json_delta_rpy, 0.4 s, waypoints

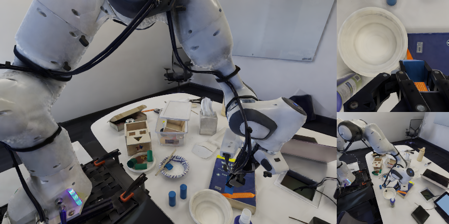R 440 -323 146, -11 31 -95, 94 34 1, 29. Camera -11 -470 647, 62 64 -45, 71 -71 -2

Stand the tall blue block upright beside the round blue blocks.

{"arm": {"position": {"x": -72.6, "y": 166.2, "z": 0.8}, "rotation": {"roll": 0.1, "pitch": 0.4, "yaw": -23.0}, "grip": 0.00}}
